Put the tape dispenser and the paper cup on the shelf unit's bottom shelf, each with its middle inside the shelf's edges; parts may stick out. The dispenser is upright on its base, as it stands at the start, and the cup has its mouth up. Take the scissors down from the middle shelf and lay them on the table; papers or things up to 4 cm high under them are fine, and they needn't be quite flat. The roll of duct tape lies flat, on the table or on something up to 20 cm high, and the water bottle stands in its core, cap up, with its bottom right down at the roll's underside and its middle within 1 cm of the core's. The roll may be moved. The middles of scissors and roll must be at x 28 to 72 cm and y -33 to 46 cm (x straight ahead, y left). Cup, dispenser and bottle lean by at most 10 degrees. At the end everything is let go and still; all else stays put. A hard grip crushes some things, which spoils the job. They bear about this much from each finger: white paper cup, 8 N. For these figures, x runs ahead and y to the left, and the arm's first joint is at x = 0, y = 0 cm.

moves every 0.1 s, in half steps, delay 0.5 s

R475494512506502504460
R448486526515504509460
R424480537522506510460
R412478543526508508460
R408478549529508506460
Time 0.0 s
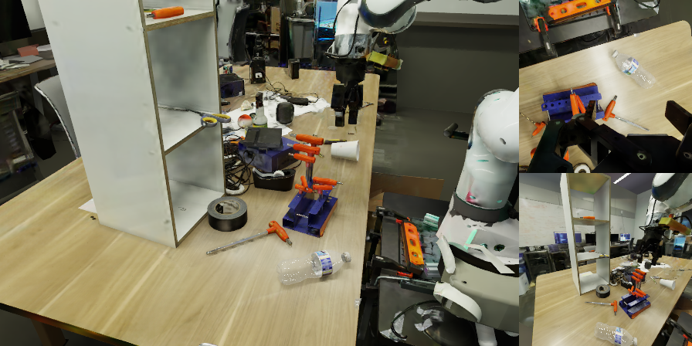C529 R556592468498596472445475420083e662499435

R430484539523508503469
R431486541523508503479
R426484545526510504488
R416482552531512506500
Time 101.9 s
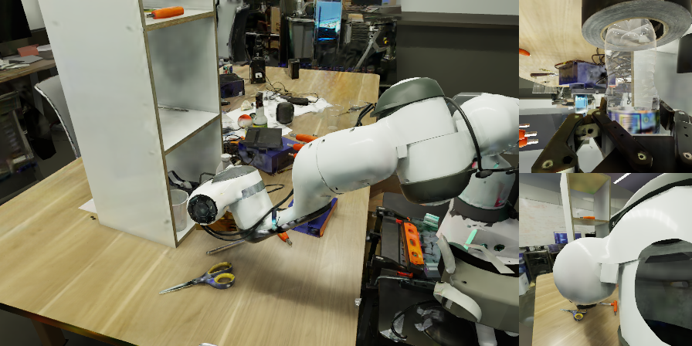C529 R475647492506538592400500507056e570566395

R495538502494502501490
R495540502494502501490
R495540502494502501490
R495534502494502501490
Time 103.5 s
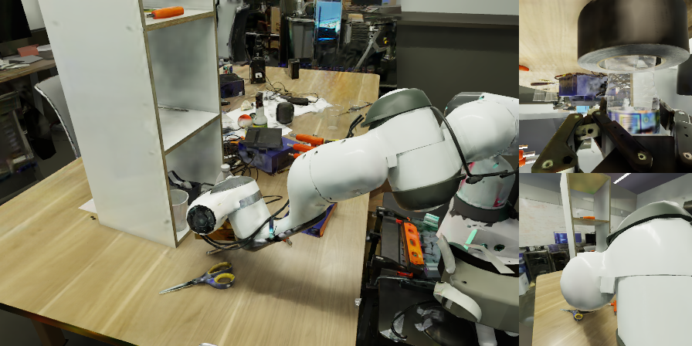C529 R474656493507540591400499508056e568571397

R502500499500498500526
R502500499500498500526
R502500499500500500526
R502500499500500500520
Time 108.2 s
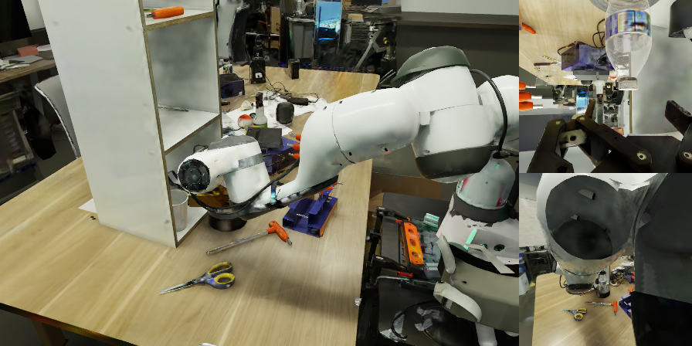C529 R474625487507541591400500507083e575553393

hold
hold
hold
hold
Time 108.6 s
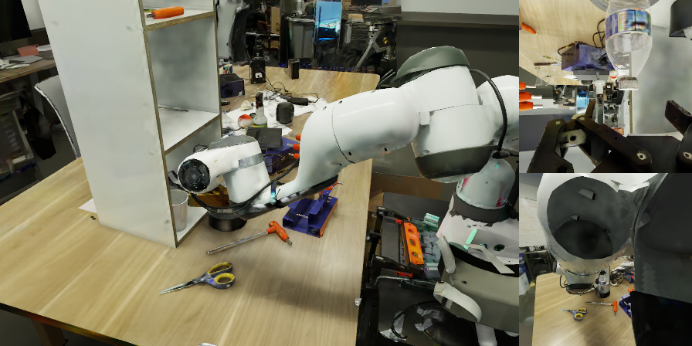C529 R474625487507541591400500508083e575553393

hold
hold
hold
hold
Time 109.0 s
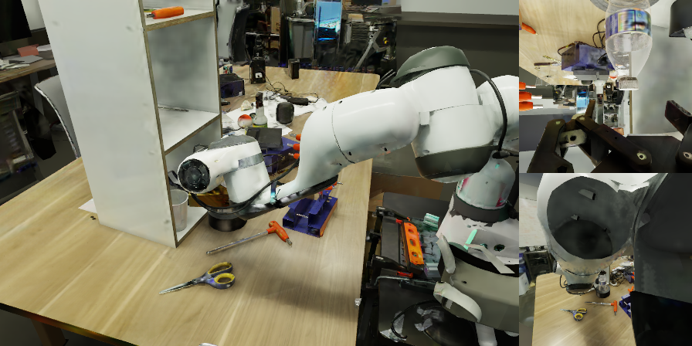C529 R474625487507541591400500508083e575553393

done
